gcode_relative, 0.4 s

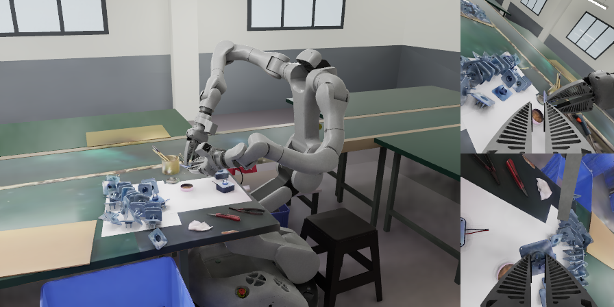R 543 -55 148, 44 39 -81, 80 23 55, 26. L 558 47 179, 35 -85 -39, -65 -52 55, 22. Camera 965 1620 827, -32 -88 -34, -94 35 0

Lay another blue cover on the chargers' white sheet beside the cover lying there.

T1 G91 G1 X-13.8 Y-8.2 Z-18.8 A-6.8 B7.1 C2.8 S19.9
T2 G91 G1 X29.4 Y-17.0 Z-28.1 A9.9 B-3.0 C-0.4 S36.9
